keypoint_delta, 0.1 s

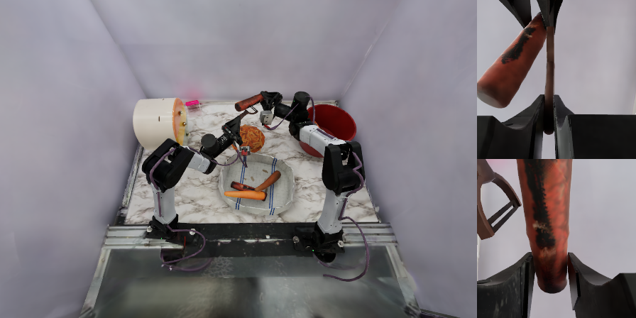R 105 594 646, -86 4 51, 4 -99 14, 35. L 5 644 561, 75 -20 63, 16 98 12, 10. Camera 853, 0 87 49, 100 0 0

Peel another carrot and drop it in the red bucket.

R500502501501467505498536495 L500500500498490499502510501
